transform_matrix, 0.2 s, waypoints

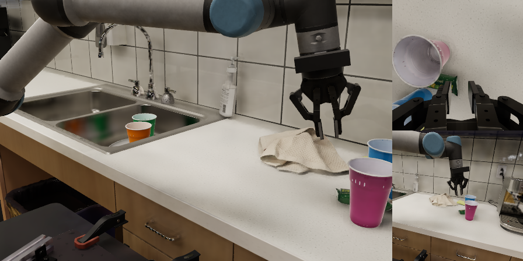R 472 -751 182, 10 -17 -98, -50 84 -20, 22. Camera -258 -1106 429, 68 67 -31, 70 -71 0
matrix: -0.857 -0.505 0.103 0.472 -0.515 0.841 -0.166 -0.751 -0.003 -0.196 -0.981 0.182; gripper: 0.022

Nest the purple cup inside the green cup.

matrix: -0.860 -0.500 0.101 0.466 -0.510 0.844 -0.165 -0.789 -0.003 -0.193 -0.981 0.180
